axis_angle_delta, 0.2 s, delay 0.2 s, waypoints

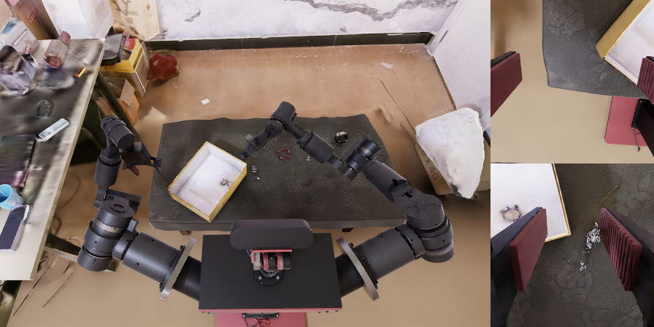R 493 48 206, 28 27 -92, 67 -74 -2, 42. L 383 467 245, 2 -2 -100, 4 -100 2, 86. Camera -170 39 1327, 48 2 -88, -1 -100 -2

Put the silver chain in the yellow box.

right position: 0.7 -1.0 -0.8; rotation: -0.60 -0.26 0.76 0.6; gripper: 4.3
left position: 0.0 0.0 0.0
